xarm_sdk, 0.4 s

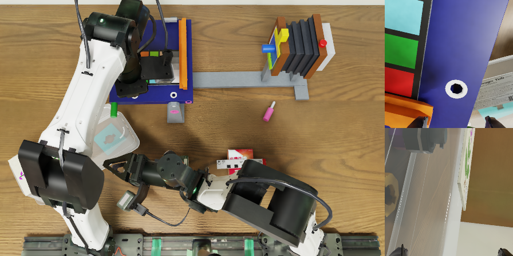R 191 221 113, 20 97 -17, 2 16 99, 46. L 369 168 191, 10 3 -99, -97 -21 -11, 28. Camera 22 31 890, 33 -1 -94, 0 -100 1
right.set_servo_cartesian([190.7, 221.5, 113.5, 99.5, 0.6, 168.6])
right.set_gripper_position(409)
left.set_servo_cartesian([368.9, 167.7, 191.4, -173.8, 0.4, -77.6])
left.set_gripper_position(247)

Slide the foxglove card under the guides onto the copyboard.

right.set_servo_cartesian([190.5, 221.5, 113.7, 99.5, 0.6, 168.7])
right.set_gripper_position(415)
left.set_servo_cartesian([328.2, 207.0, 208.5, -174.3, -3.4, -61.3])
left.set_gripper_position(252)
